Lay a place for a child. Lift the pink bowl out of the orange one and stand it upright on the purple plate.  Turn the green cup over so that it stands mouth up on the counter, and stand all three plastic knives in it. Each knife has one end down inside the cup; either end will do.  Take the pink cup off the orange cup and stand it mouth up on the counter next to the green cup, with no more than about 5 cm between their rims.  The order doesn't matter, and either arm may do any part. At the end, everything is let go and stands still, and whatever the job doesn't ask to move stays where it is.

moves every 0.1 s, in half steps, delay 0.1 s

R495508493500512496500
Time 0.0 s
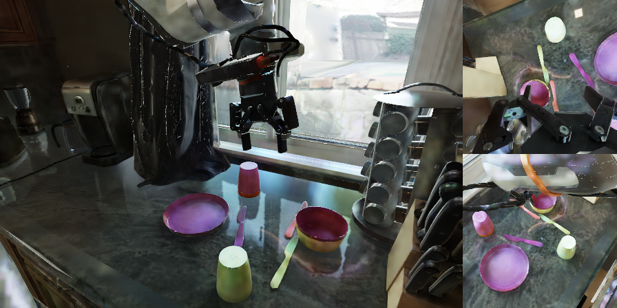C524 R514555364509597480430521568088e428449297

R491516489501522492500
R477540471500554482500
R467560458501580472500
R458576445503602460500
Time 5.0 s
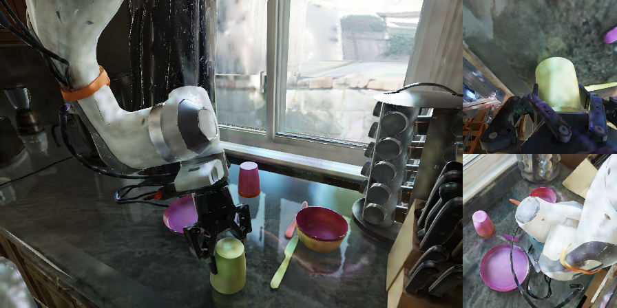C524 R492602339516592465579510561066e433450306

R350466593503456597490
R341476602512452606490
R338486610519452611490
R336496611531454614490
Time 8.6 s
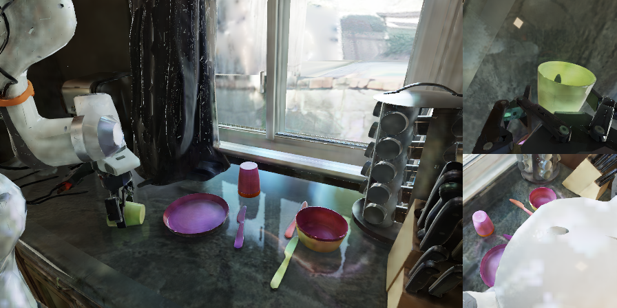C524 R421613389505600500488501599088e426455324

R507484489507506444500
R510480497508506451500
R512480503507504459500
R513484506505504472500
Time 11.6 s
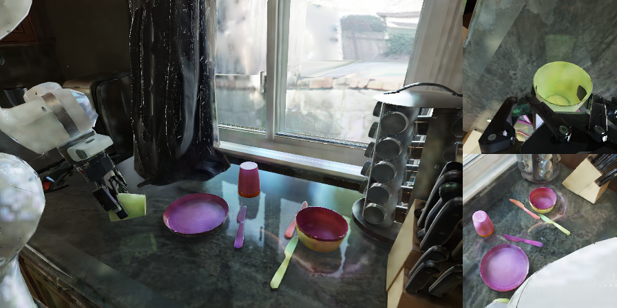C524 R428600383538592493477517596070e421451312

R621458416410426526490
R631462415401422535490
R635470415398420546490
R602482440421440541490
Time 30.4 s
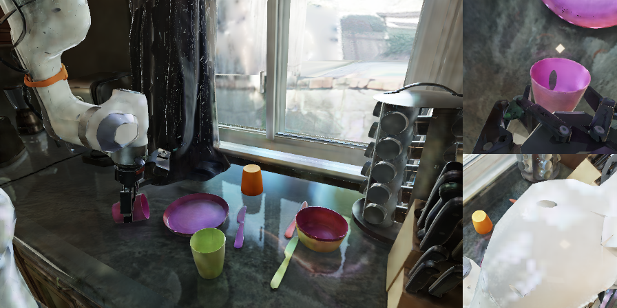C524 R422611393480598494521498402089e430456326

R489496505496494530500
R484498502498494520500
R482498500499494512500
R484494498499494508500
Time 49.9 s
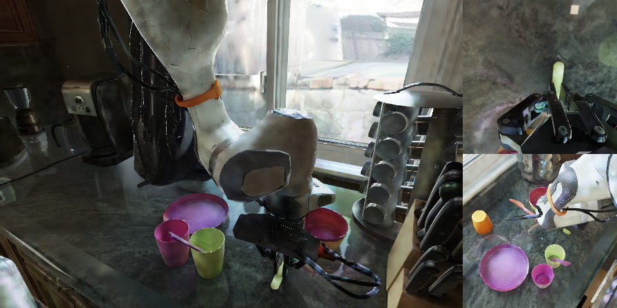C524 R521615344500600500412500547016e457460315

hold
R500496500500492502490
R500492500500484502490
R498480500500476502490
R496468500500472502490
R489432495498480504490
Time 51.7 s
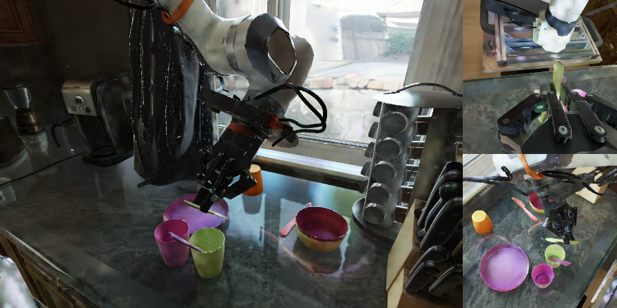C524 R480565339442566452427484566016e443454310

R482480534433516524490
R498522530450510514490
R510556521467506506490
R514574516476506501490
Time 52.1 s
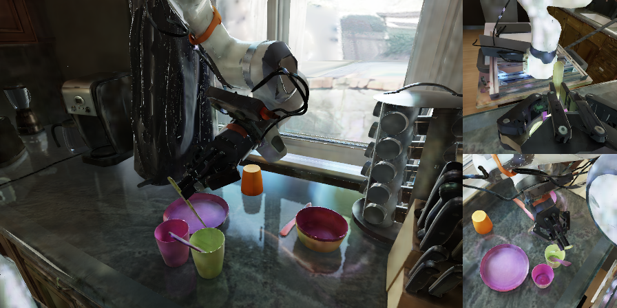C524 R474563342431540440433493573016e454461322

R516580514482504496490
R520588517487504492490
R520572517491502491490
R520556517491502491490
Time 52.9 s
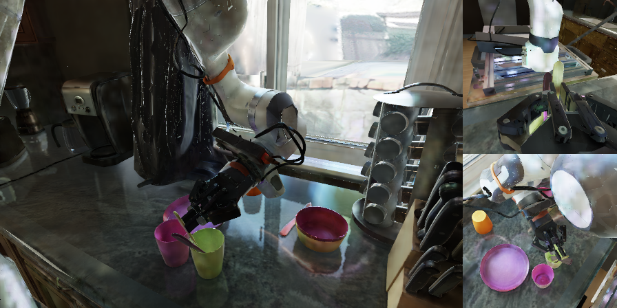C524 R473580342429534439433494574016e463470330

R518500514493502489522
R518500514493502489522
R517500512493502491522
R511502507495500495512
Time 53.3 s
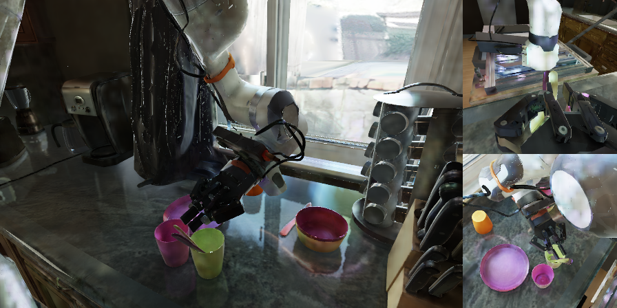C524 R475580344429536439434497575030e463470330

R508502501
R502502496
R503500494
R501496494
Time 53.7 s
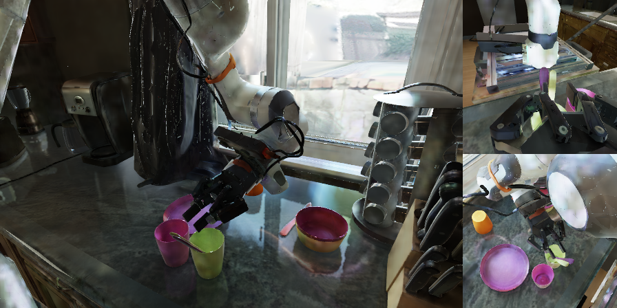C524 R476581345430536439434499575037e464471331

R500494496
R500492496
R500494496
R500496496
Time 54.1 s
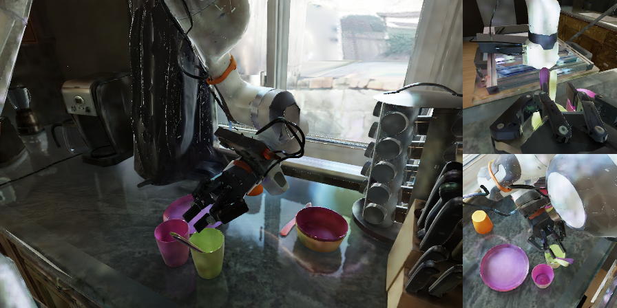C524 R476581345429535439434499575037e464471331

R500498496
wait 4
R511480509
R524462521
R542454535495504487500
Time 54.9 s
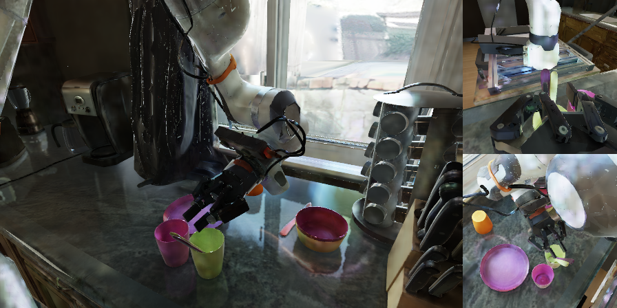C524 R476579344430535438434500575037e464471331

R555454547491510477500
R570474557478524447500
R579492562467538426500
R592510571459556404500
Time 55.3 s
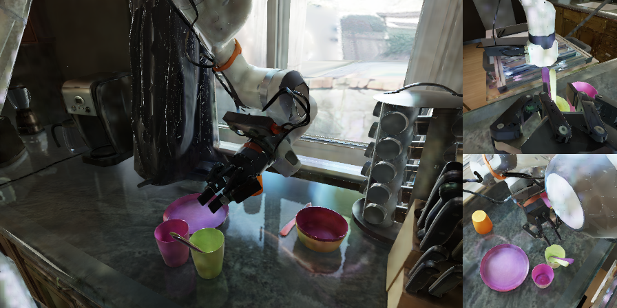C524 R484574351432541440439514578037e463471332

R601524581457568390500
R606534587457584384500
R608536591461594385500
R608542593467606391500
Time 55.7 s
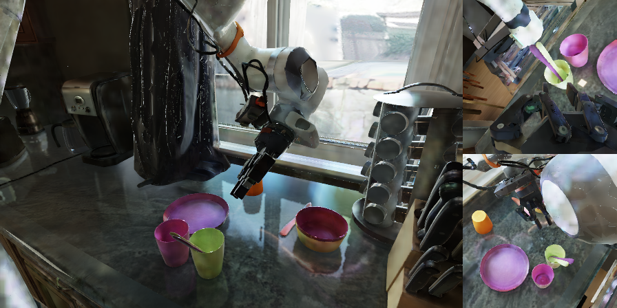C524 R500576361443564448486555582037e461470333

R608544593472612396500
R608550591479622403500
R608554591485626408500
R606562589492632414500
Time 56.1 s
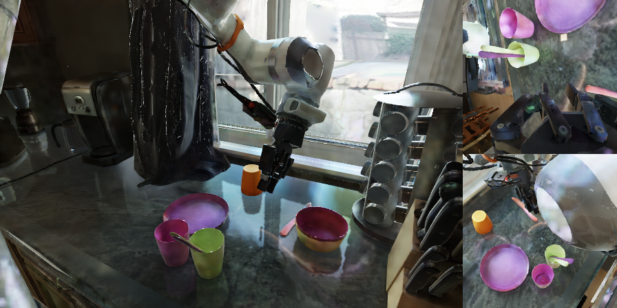C524 R518582374461584464558554561037e459470334

R606570587499636421500
R605580583506640430500
R605584581514642437500
R592582569518630450500
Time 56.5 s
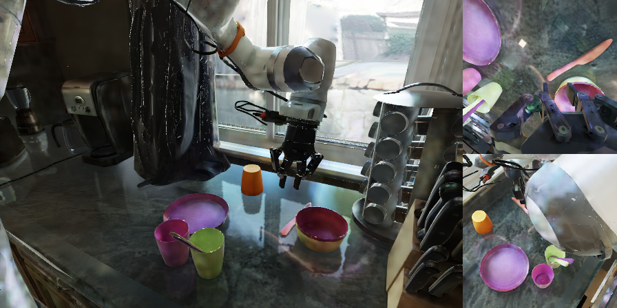C524 R535589388482597483598519506037e458471337

R581578560521616460500
R556582539517584474500
R538588523512558483500
R521584511507534491500
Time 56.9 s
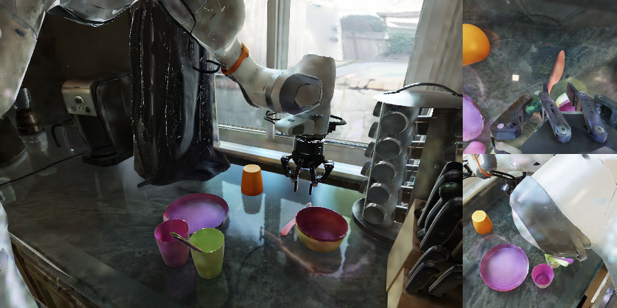C524 R546599397497600497590502457037e459477343

R512580503505522495500
R508566503504514497500
R505556505504510497500e503530527
R505542507506508499500e499526522
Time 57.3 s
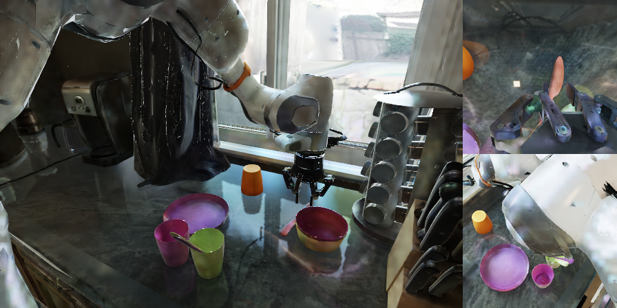C524 R547609397499600497586500449037e461481346

R505534505504508498500
R510528503504504497500
R512524501504502497500
R512520501504502497500
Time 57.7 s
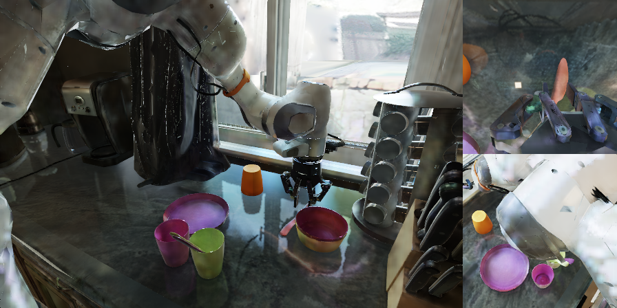C524 R547613397499600498585500447037e460483349

R512516501
R510514501
R510514501
R510514501
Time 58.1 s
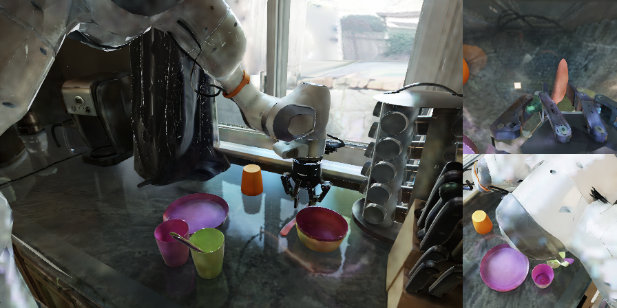C524 R547613397500600498585499447037e460484349

R508514499
R506510499
R502506500
R502500500
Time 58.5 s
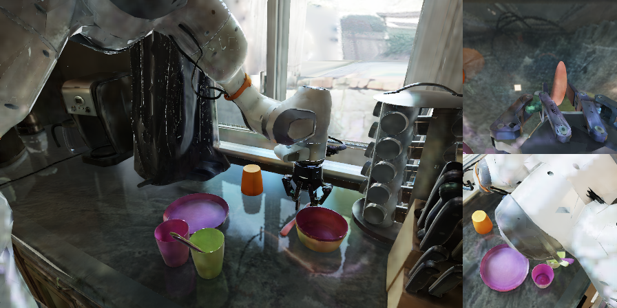C524 R548615397500600499584499446037e461485349

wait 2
R502472500500506502500
R506444503500510502500
R509450505500524502500
R507462505500536504500
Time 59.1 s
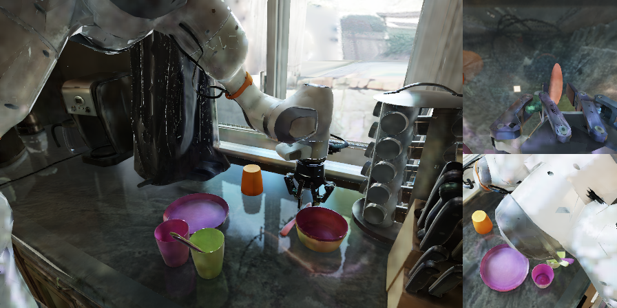C524 R550613398502600500584499445037e461485349

R498486504500532504500
R492504501499522506500e485514520
R488518499497514506500e485520526
R490526499496508503500
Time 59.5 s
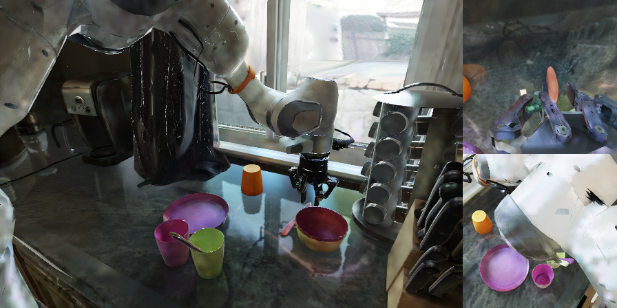C524 R552610398501600502576500435037e460485350

R490526501496502503500
R494522499
R498514498
R498508498e490514515
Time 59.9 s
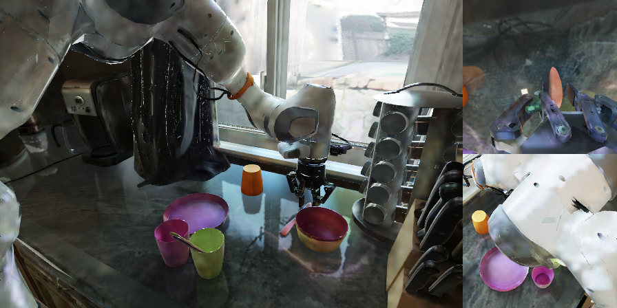C524 R551615398501600500575500434037e459488353

Re490510513
hold
R494500499
R492500499
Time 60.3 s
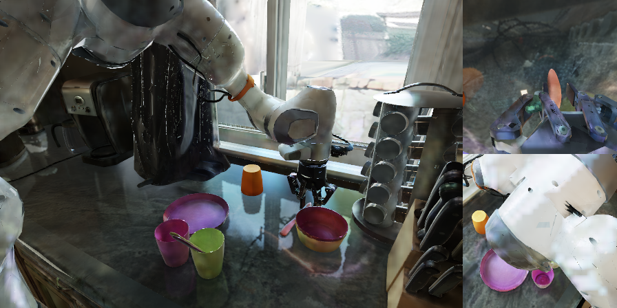C524 R551615398502600501575499434037e458489354

R492500497
R492500497
R494500497
hold
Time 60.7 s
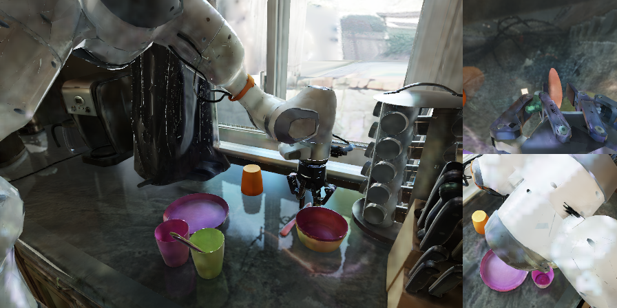C524 R551615398500600500575500434037e458489355

hold
hold
hold
R500500500500502500463
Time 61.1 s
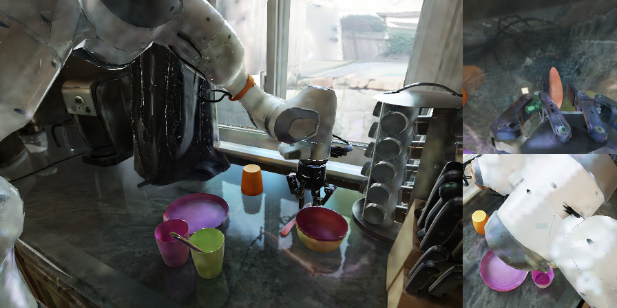C524 R551615398500600500575500434037e458489355

R500500502500502500463
R500500500500502500467
R500502498500502500477
R500502498500502500478
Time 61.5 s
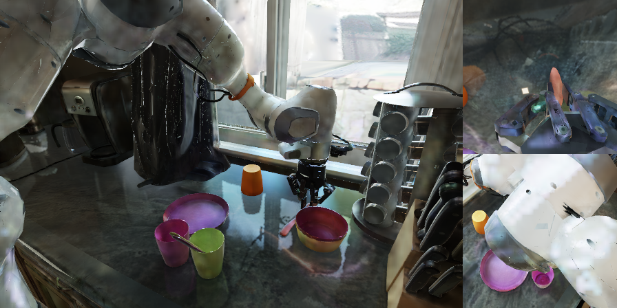C524 R551615398500600500575500434022e458489355

R500502498500502500478
R498492496
R497482496
R491456493
R485432492500500500490
R460418501499484508490e462448481
R433410508496468514490e461440475
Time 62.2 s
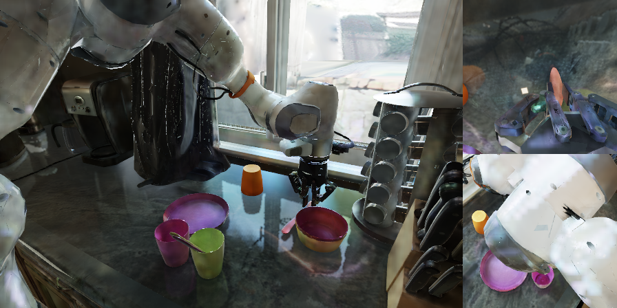C524 R551612398500600500575500434022e457488354

R383418514495436528490
R347430516496414538490
R314430502500396548490
R298426488508386555490
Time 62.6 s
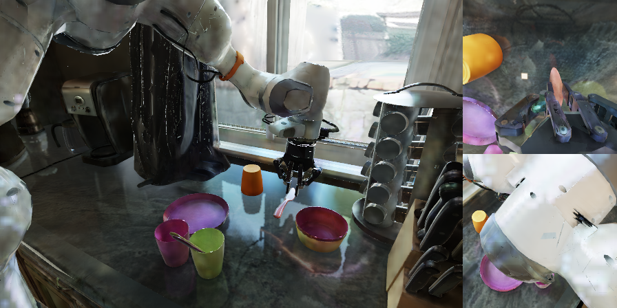C524 R536602402486599494590510458022e452482352

R293412465517384558490
R295400447523384563490
R306384423533388564490
R318374406538392567490
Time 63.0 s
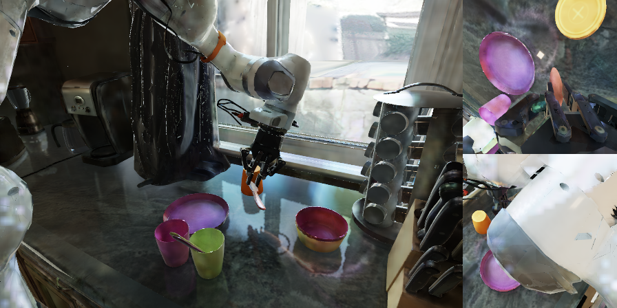C524 R506592400462591484590541514022e448473345

R339366384548396572490
R355360368556398575490
R383362347565402578490
R405364334571406581490
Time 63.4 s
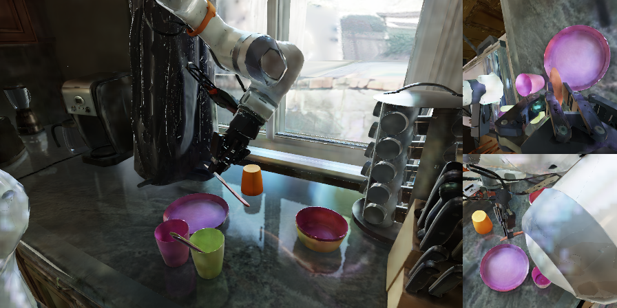C524 R482573386438575476548560564022e446463334

R438382325577414584490
R463422369559442559490
R481438371561446560490
R487462408543460541490
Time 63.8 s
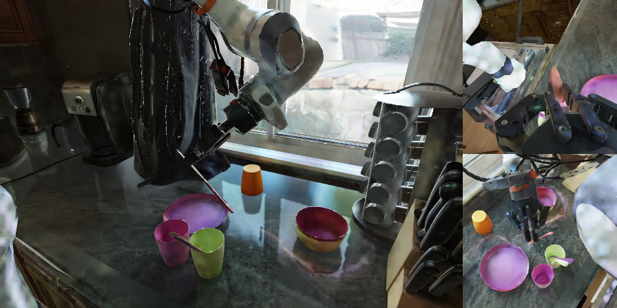C524 R474557364422555472497541591022e447458323

R497476403547460546490
R508488396551460548490
R513520409541468541490
R515552427530476532490
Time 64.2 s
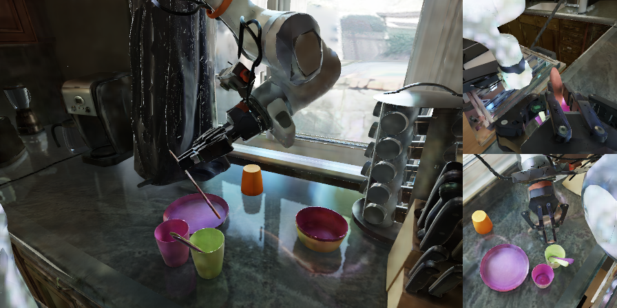C524 R473552351415543469472513595022e449459322

R509578455516486518490
R503594472507488509490
R504602484504490502490
R503604490502492498490
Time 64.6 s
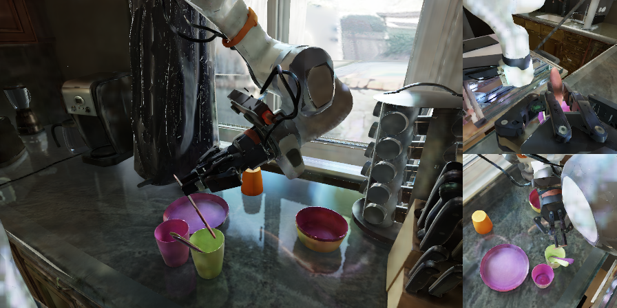C524 R474562345412535468466500594022e455463327

R503584492502494496490
R503564494e523516507
R502538496e517506494
R504520497
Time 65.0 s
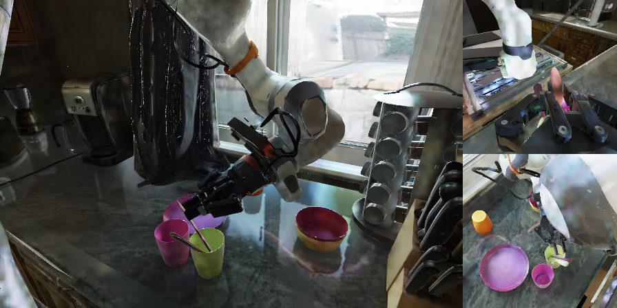C524 R474574344413534465463501593022e458468332

R506508497503500494490
R506504497503500494490
R504504497503500494515
R502502496503500494515
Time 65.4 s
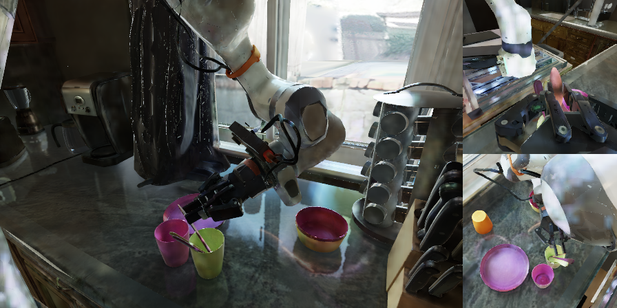C524 R474576344412535466464500593022e460469332

R500498496500500496515
R499496494500498498507
R497496494
R497500494
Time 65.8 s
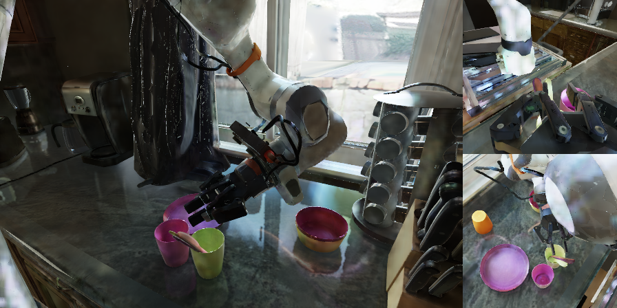C524 R475576345413536467464499593037e460468331

R497502496
hold
hold
hold
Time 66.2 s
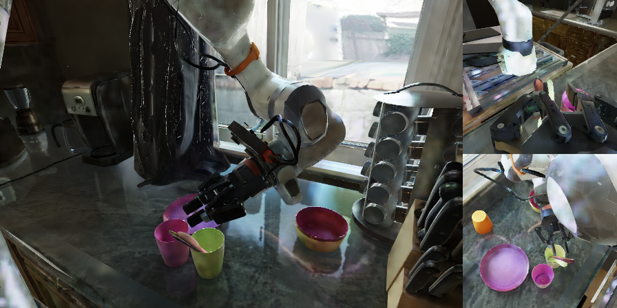C524 R475576344413536466463499593037e459468330

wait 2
R517482508
R533464514
R555458525505498491500
R574454535510494485500
R599478552520486464500
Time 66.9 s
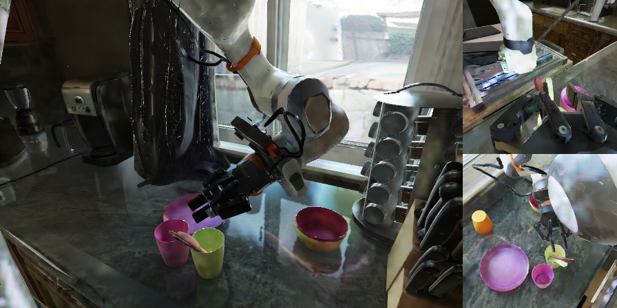C524 R478574346415540466462499593037e459467330

R615504566530476447500
R633532582541464430500
R642546593546454419500
R647552598546446415485
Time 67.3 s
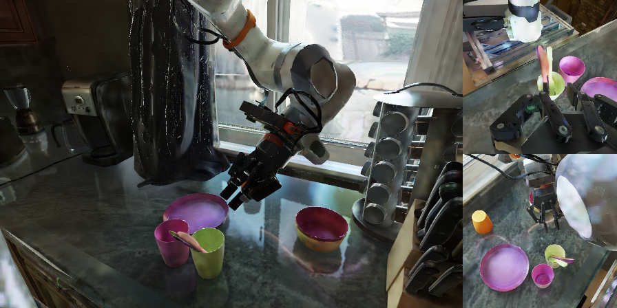C524 R497576355435568466453499588037e456464327

R644556596545442413485
R634558589538440414489
R627560582532440415500
R601552564524450430500
